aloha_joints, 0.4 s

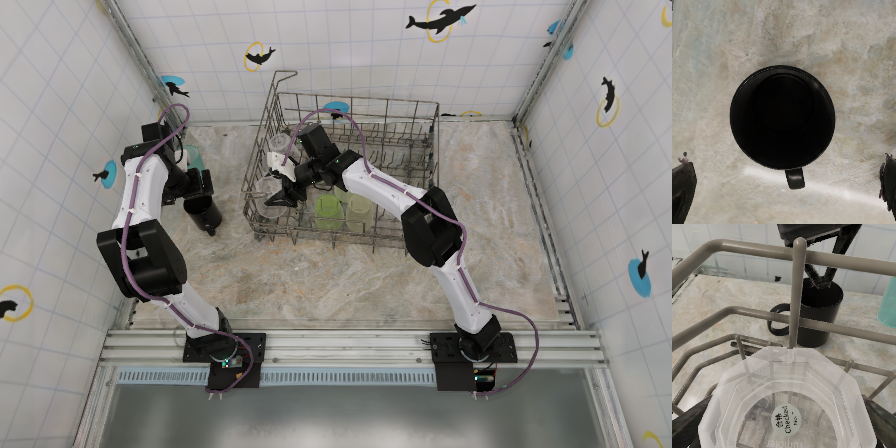R joints 43 132 115 -21 -47 -32, 351 194 183, -10 90 -43, 99 13 5, 70. L joints 14 98 86 -63 0 0, 358 404 156, 26 7 -96, 27 -96 1, 95. Camera -177 -10 954, 49 4 -87, 1 -100 -4
[0.251, 1.711, 1.500, -1.094, -0.006, 0.001, 0.99, 0.757, 2.307, 2.003, -0.370, -0.819, -0.562, 0.73]

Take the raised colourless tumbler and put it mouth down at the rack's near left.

[0.263, 1.791, 1.428, -0.916, -0.002, 0.013, 1.00, 0.762, 2.361, 1.949, -0.255, -0.813, -0.547, 0.30]
